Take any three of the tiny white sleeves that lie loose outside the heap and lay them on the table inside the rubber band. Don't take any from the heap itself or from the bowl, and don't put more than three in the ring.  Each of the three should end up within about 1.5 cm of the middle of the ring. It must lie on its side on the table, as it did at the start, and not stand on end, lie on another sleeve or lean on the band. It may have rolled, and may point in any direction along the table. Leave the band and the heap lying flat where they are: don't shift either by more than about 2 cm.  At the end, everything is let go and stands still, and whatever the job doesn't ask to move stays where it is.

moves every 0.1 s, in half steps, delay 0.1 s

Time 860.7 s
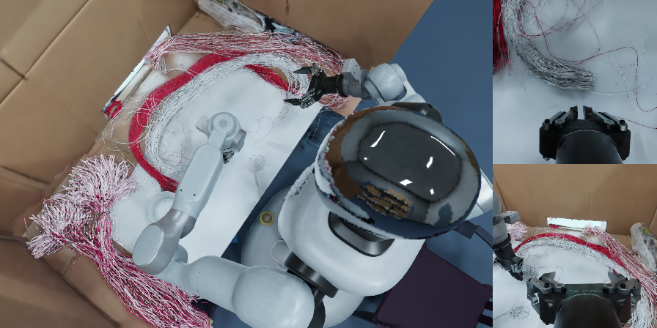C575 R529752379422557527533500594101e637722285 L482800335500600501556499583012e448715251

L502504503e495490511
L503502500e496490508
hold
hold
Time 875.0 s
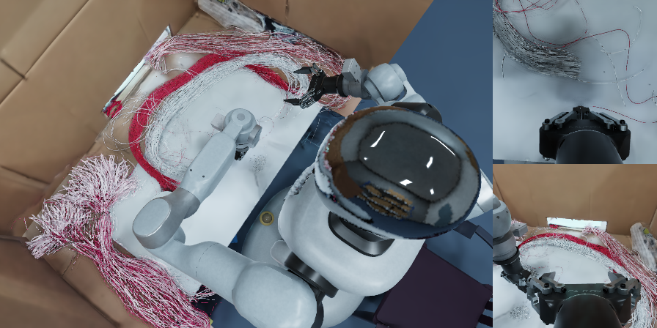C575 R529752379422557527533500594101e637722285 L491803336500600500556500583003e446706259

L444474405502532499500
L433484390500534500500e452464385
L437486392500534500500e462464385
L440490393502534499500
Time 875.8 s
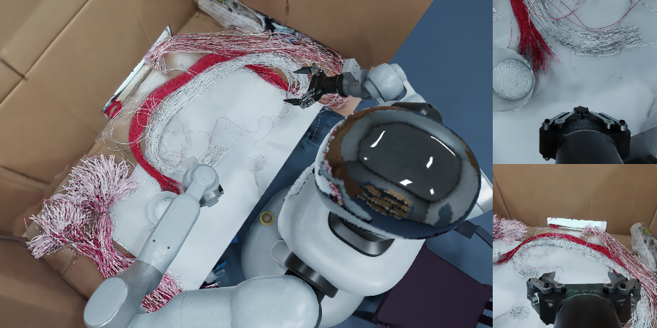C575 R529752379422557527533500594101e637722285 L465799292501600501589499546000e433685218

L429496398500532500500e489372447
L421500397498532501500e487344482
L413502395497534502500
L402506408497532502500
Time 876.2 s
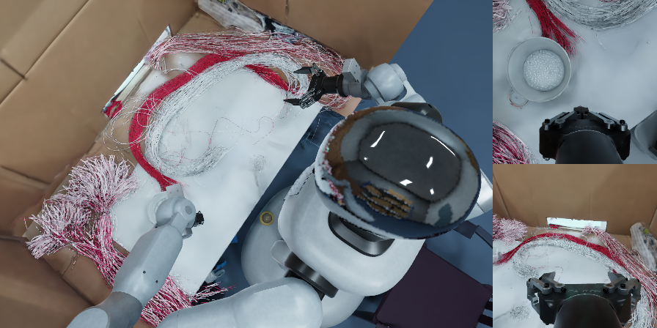C575 R529752379422557527533500594101e637722285 L450799272501600501598498521000e432665207

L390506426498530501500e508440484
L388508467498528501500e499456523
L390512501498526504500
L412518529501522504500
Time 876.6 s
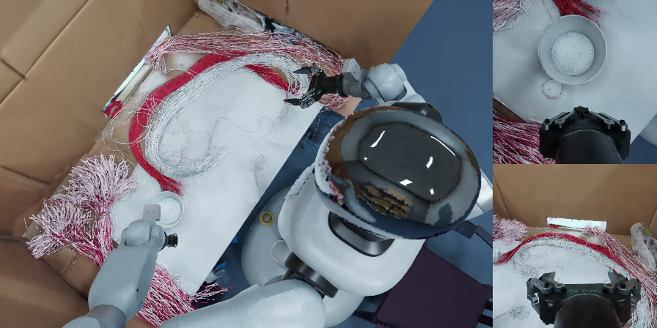C575 R529752379422557527533500594101e637722285 L430801265502600501600498499000e433655209

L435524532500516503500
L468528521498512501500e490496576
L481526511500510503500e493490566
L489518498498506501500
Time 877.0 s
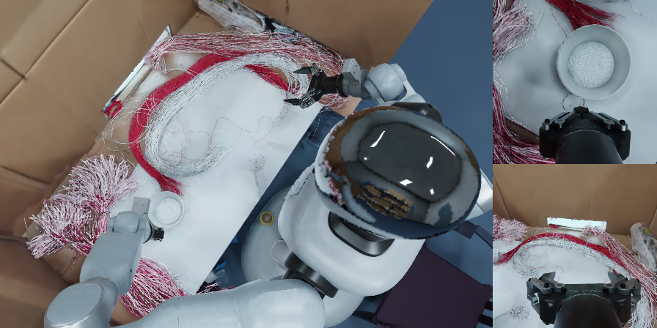C575 R529752379422557527533500594101e637722285 L422807270501600501599499489000e431655221

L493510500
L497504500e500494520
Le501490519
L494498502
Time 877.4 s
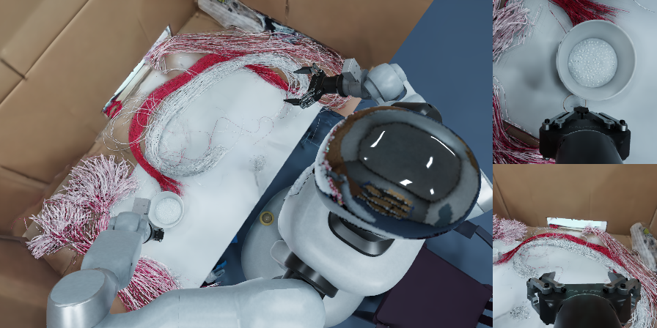C575 R529752379422557527533500594101e637722285 L421808269502600500599498488000e430655225

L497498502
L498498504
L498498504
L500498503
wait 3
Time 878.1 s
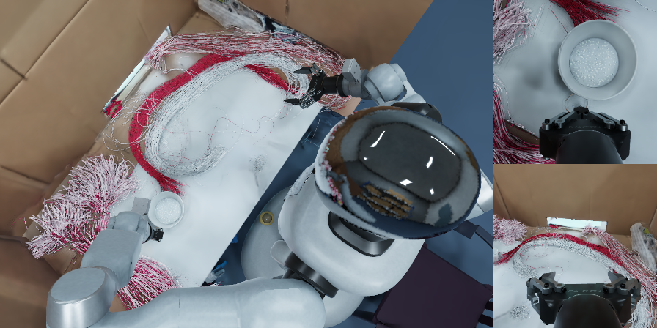C575 R529752379422557527533500594101e637722285 L421808269501600500599499488000e431653225

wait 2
L500488500
L500478500500496500500
L516468481500488500514
L533464467500484500512e509456479
L568474464499480498508e510460480
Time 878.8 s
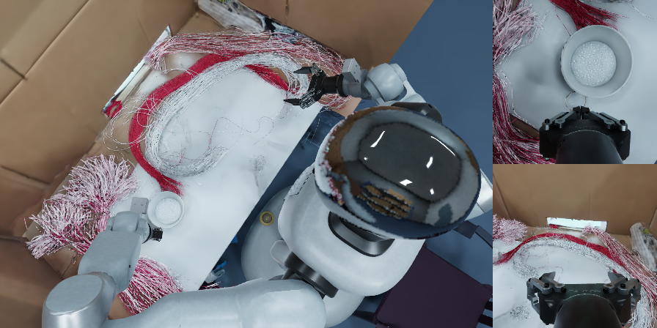C575 R529752379422557527533500594101e637722285 L423802267500600501600500496010e431650222

L590484465499478498500
L622490501499470496500
L630492540499466496500e494514529
L624494583500470497500e490522569
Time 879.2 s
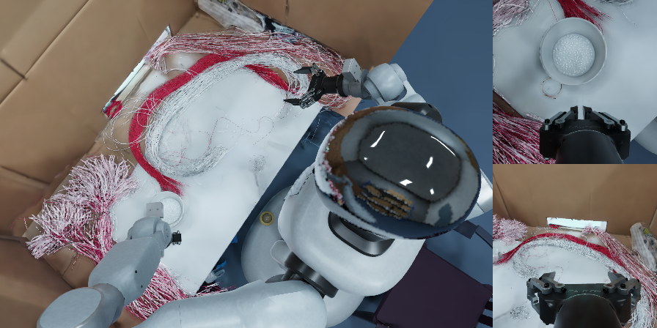C575 R529752379422557527533500594101e637722285 L443799268500600501598500519011e432648222

L608498595499470498500
L594498610502468499500
L584500614502468499500
L575502618502468499500
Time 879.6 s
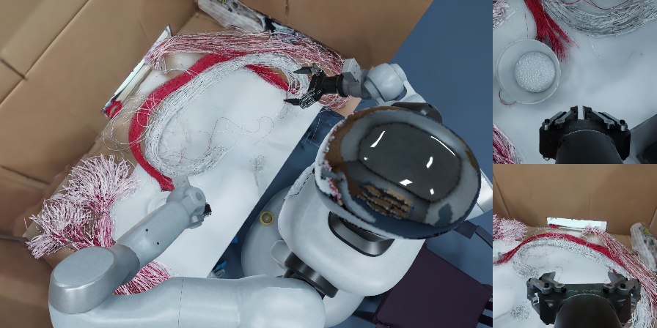C575 R529752379422557527533500594101e637722285 L463798289501600500590499543011e431657238

L570504622501466502500e508580573
L567508624501466502500e512602561
L570512625503464498500
L547518597502472499500
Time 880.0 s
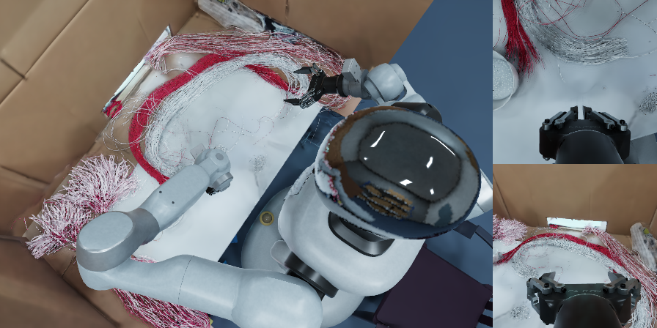C575 R529752379422557527533500594101e637722285 L478800314500600500576500565011e434672253

L528526563500482500500e518588519
L507526527500488500500e508588480
L504524509502492499500
L492512503
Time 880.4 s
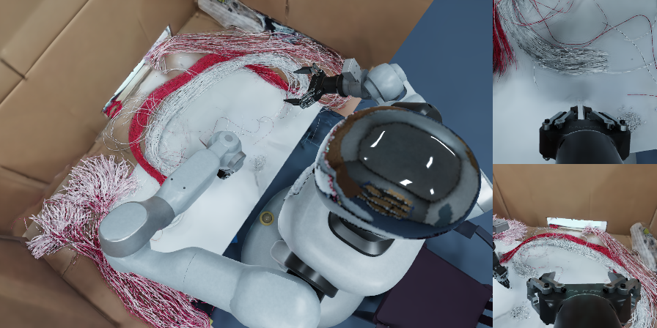C575 R529752379422557527533500594101e637722285 L482804322500600501570499571011e437685258

L500506500e500518490
Le500516490
hold
L494502499
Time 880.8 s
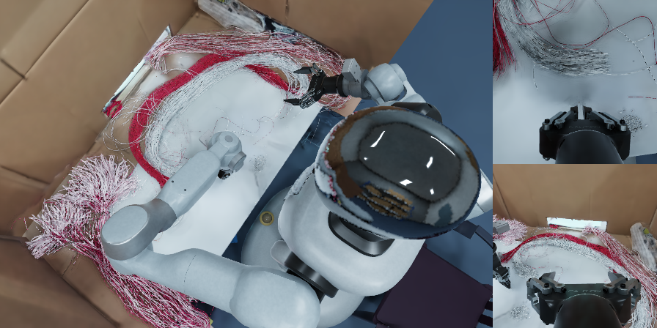C575 R529752379422557527533500594101e637722285 L483805322500600501570499571011e437687257

L496502498
hold
hold
hold
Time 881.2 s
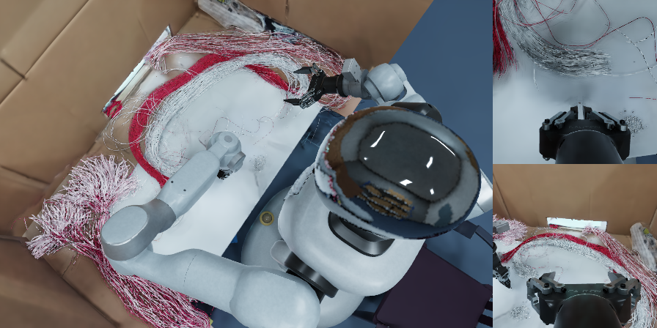C575 R529752379422557527533500594101e637722285 L482805322500600501570500572011e437688256

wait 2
L498506501500504500500
L498510504500508500500
L497512502500508500500e504536482
L500508503e505542477
L498508501499506498500
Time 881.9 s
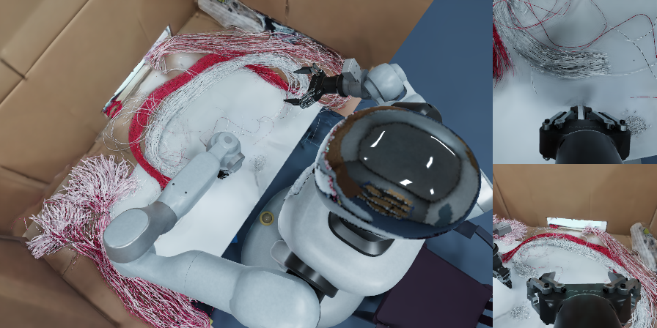C575 R529752379422557527533500594101e637722285 L482807322500600500573500568011e438691255

L496506505500512500500
L500508503500508500500e504520492
L501506502e505526487
L501502502502500499495
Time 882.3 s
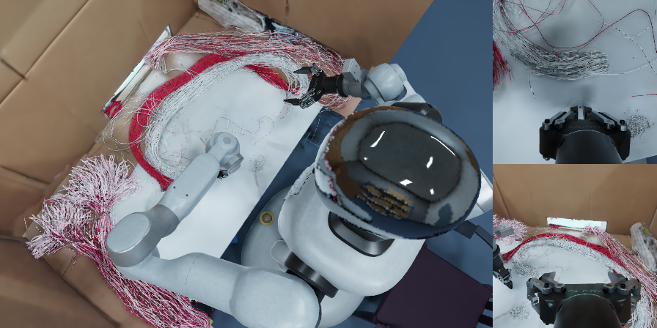C575 R529752379422557527533500594101e637722285 L481808323500600500577500564011e438695253

L500502500502500499495
L502502499500500500495
L504502499500500500495
L504500499
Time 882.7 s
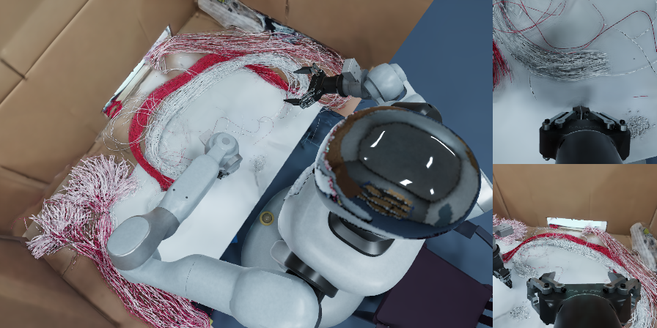C575 R529752379422557527533500594101e637722285 L481808323500600501577499564003e438696252

hold
hold
hold
L500500500500500500508
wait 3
L500492500500502500500
L500484500500504500500
L492472489500508500500
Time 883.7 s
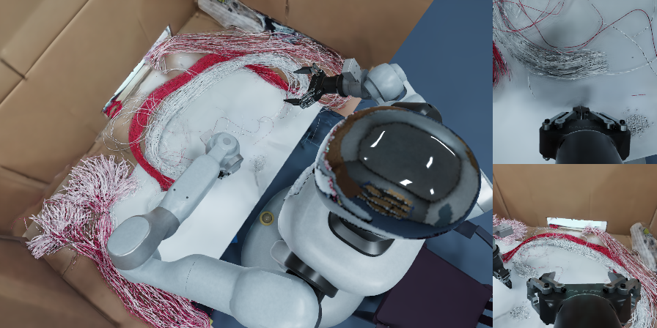C575 R529752379422557527533500594101e637722285 L482807323500600501578499563003e438695250

L484462477500510500500
L468466452500514500500e480478441
L461474429500518500500e477476420
L449484409500522500500
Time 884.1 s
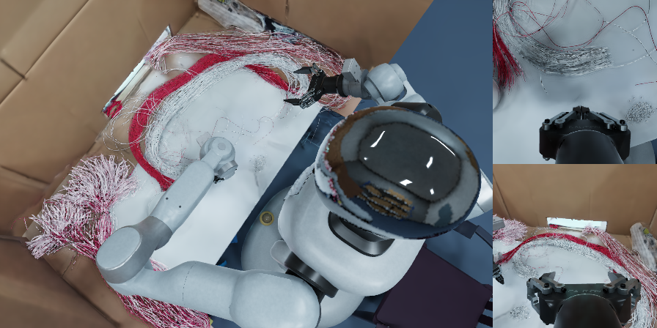C575 R529752379422557527533500594101e637722285 L476801313500600501584499554003e434690240

L445486399500526500500
L441490390500526500500
L440492393500526500500
L436496393499526498500
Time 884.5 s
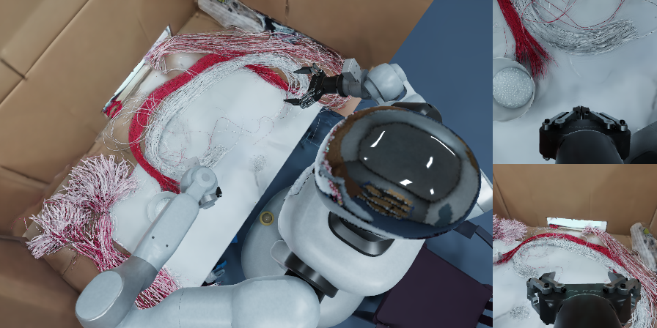C575 R529752379422557527533500594101e637722285 L464799291500600501593499536003e432680220

L434496397499526498500e497388448
L422498398498526501500
L416500400497526502500
L404504414498524501500e511430470
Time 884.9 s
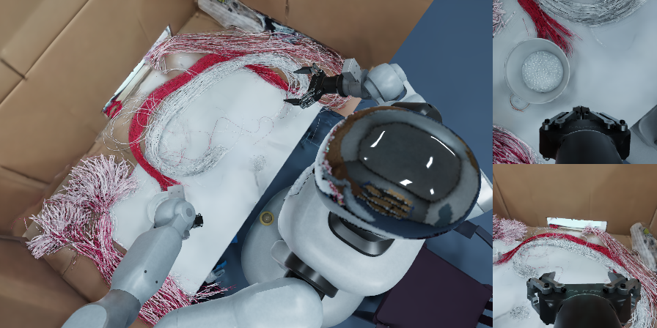C575 R529752379422557527533500594101e637722285 L449799272501600501599498515003e432663209

L389506432498524501500
L386510468497522502500
L392510504500520503500
L413514530501518504500
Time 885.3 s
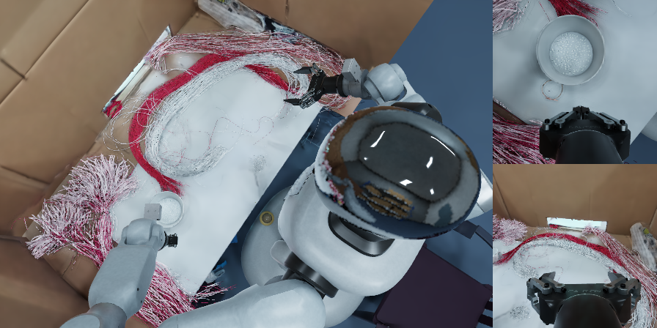C575 R529752379422557527533500594101e637722285 L430801265502600500600498496003e433655210

L432522532500512503500e488492583
L466528525500510500500e490492579
L475526506500506503500
L492520499
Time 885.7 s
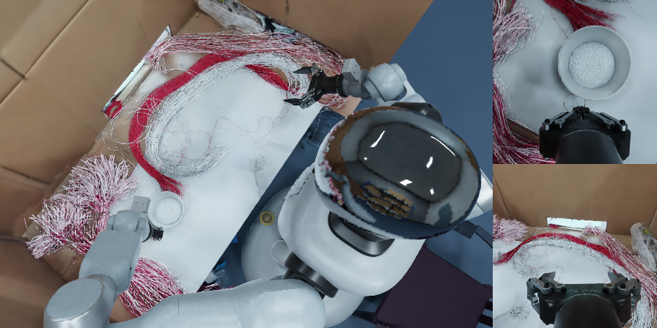C575 R529752379422557527533500594101e637722285 L421806270501600501599499489003e431654222

L496512498498502501500e499494533
L497504502e501488532
L494498502
L493498500
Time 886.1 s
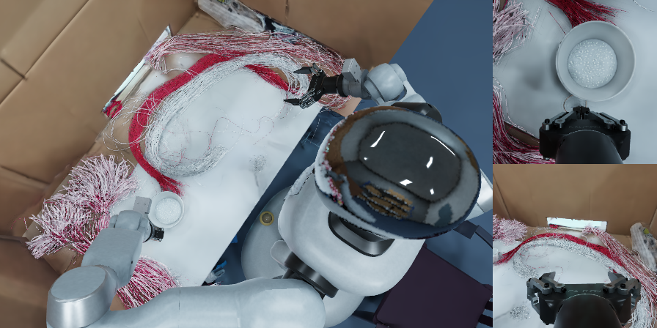C575 R529752379422557527533500594101e637722285 L421808269501600500599499487003e430654227

L495498504
L495498504
L497498502
L497498502
hold
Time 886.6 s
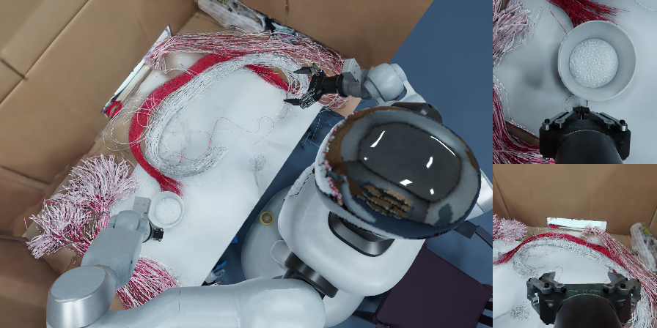C575 R529752379422557527533500594101e637722285 L421808270501600500599499488003e430654227

hold
hold
L500498500500500500514
L500498500500500500509
L500498500500500500505
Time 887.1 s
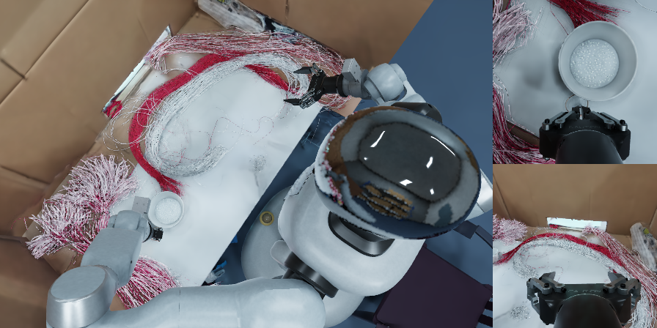C575 R529752379422557527533500594101e637722285 L420808270500600500599500488012e431653227

Le501492514
L503490498e503480515
L502480496500498500500
L518472484500494500500
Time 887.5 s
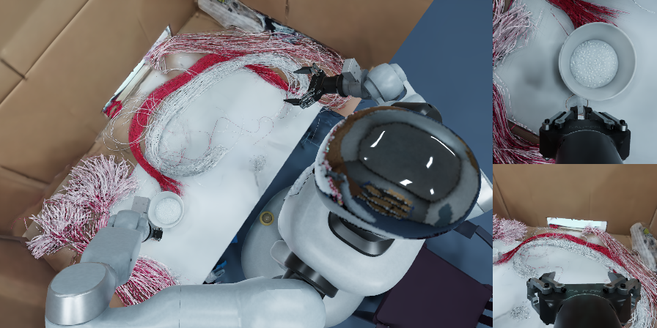C575 R529752379422557527533500594101e637722285 L421806270500600500599500488012e431650227

L535466467500492500500
L571474461500492497500e509462479
L594484467500490497500e507470490
L618490504498490497500
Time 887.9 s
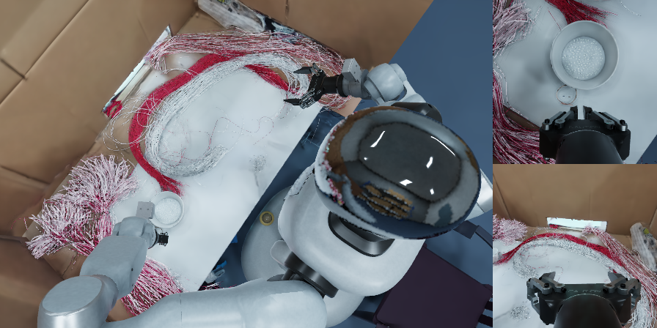C575 R529752379422557527533500594101e637722285 L431800264499600501600501495012e432646224

L630490540499488496500
L626492577502488496500
L615496588500488497500e496522587
L603496599500490497500e503522606
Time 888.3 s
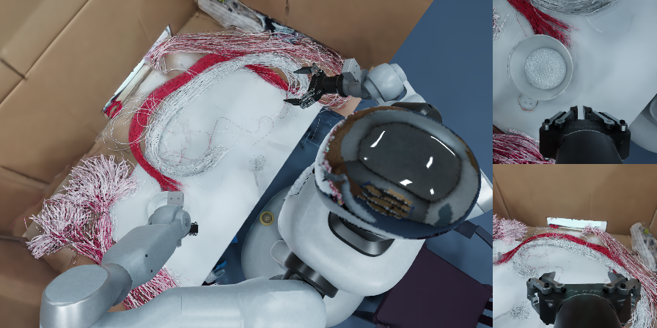C575 R529752379422557527533500594101e637722285 L455799277500600500600500506012e432648232

L594498603500488500500
L590500605500488500500
L587500610502488499500
L581502612503486500500
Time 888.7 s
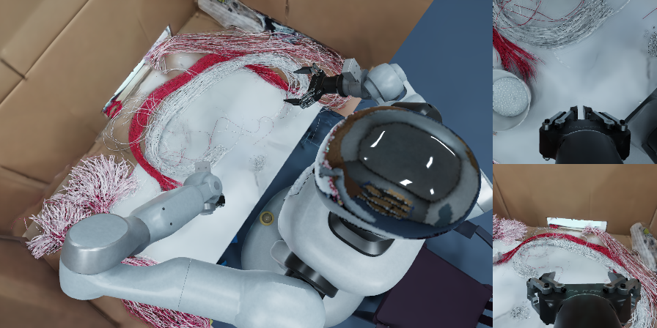C575 R529752379422557527533500594101e637722285 L474798298501600500599499516012e434656253

L581502612501486502500e522568575
L582504611500486500500e523584562
L583504613502484499500
L582508614502486499500
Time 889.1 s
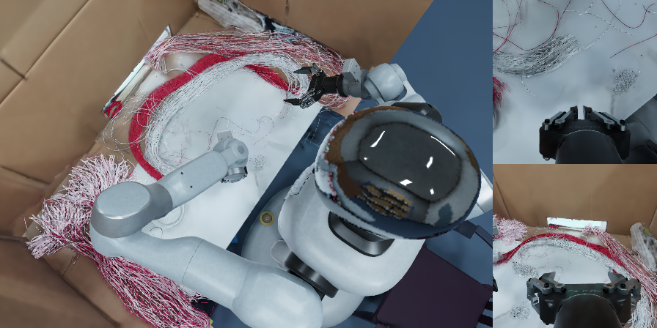C575 R529752379422557527533500594101e637722285 L491799320501600500597500526012e440670269

L581512612502486499500e548606557
L558520584501488502500e535616524
L542524556502490499500
L517520530500494500500
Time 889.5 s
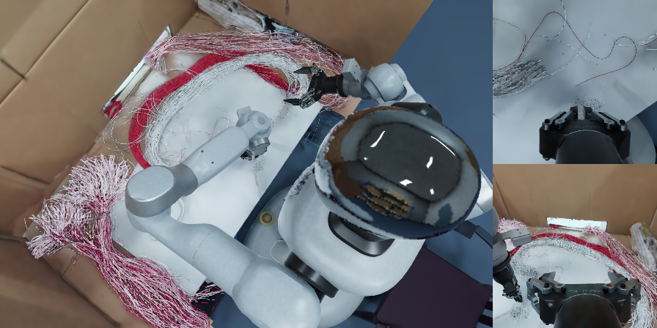C575 R529752379422557527533500594101e637722285 L504802338501600501594499533012e448686278

L504520512e508558484
L498514501e502548479
L503506498
hold
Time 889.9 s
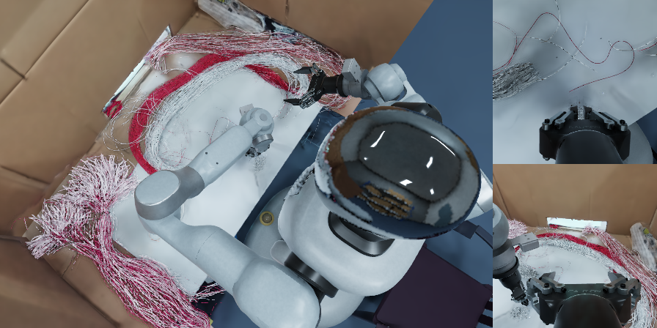C575 R529752379422557527533500594101e637722285 L505804339501600500594499534012e450694277

hold
hold
L498506501
L497512502500498500500
L500514503e505534487
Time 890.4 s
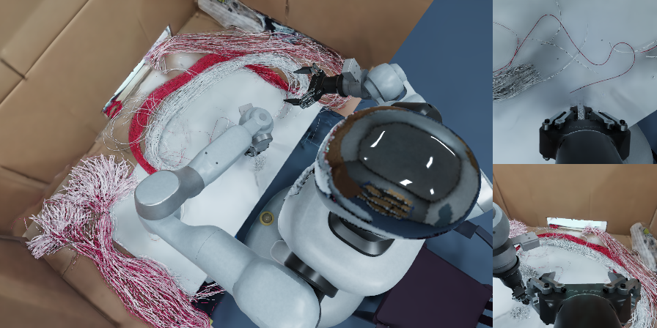C575 R529752379422557527533500594101e637722285 L504805340501600501594499535012e450695277

L501510502e506536484
L501508502
L498508504500496500500
L501508502
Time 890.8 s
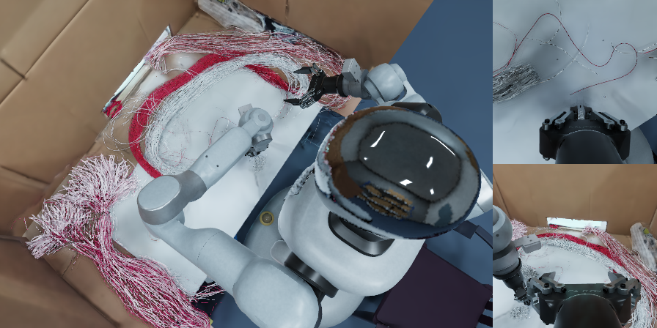C575 R529752379422557527533500594101e637722285 L504807340500600500593499536012e451699275

L503506500
L503504500500500500495e503514493
L503502500500500500495e503512493
L503502498502500499495
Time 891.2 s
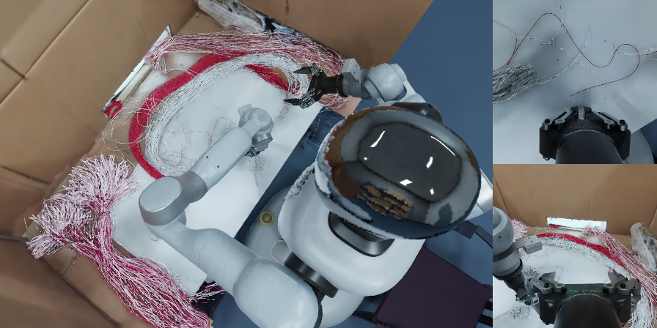C575 R529752379422557527533500594101e637722285 L504808340500600500593500536006e451700275

L502502499502500499495
L503502498499500498495
hold
hold
